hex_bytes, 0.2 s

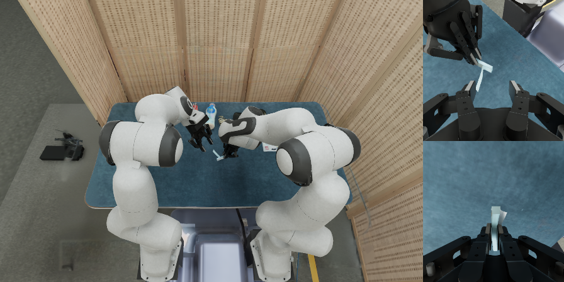R 89 1061 596, -33 94 -12, 35 0 -94, 8. L -8 1008 619, 49 77 -41, -61 -3 -79, 48. Camera 1176, 1 84 54, 100 -1 0

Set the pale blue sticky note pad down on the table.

83B83D7DB7B7809784FFA7EA77B8697DF861860791
